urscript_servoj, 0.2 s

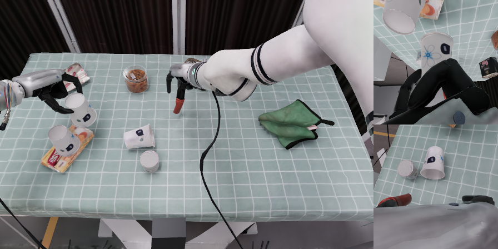R joints 101 -85 -4 -74 25 22 -36, 480 20 146, -32 48 -82, 94 29 -20, 81, tips -18 83 132, -26 151 144, -26 81 86, -46 82 82, -62 81 71. L joints -32 -62 -21 -84 96 26 -35, 439 282 168, -11 -67 -73, 99 -16 0, 47, tips 8 93 123, 24 132 146, 27 81 88, 40 86 67, 56 85 55. Camera 20 -17 707, 56 0 -83, 3 -100 2
servoj([1.7550, -1.4853, -0.0766, -1.2971, 0.4294, 0.3925, -0.6330]) # right
rq_move(41) # right
set_thumb([-0.018, 0.083, 0.132]) # right
set_index([-0.026, 0.151, 0.144]) # right
set_middle([-0.026, 0.081, 0.086]) # right
set_ring([-0.046, 0.082, 0.082]) # right
set_little([-0.062, 0.081, 0.071]) # right
servoj([-0.5569, -1.0873, -0.3663, -1.4700, 1.6749, 0.4536, -0.6101]) # left
rq_move(130) # left
set_thumb([0.008, 0.093, 0.123]) # left
set_index([0.024, 0.132, 0.146]) # left
set_middle([0.027, 0.081, 0.088]) # left
set_ring([0.040, 0.086, 0.067]) # left
set_little([0.056, 0.085, 0.055]) # left

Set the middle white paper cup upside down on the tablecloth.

servoj([1.7200, -1.5306, -0.0576, -1.2494, 0.4659, 0.3604, -0.5979]) # right
rq_move(24) # right
set_thumb([-0.018, 0.084, 0.132]) # right
set_index([-0.026, 0.150, 0.144]) # right
servoj([-0.6069, -1.1930, -0.4075, -1.4132, 1.5802, 0.3900, -0.4947]) # left
rq_move(141) # left
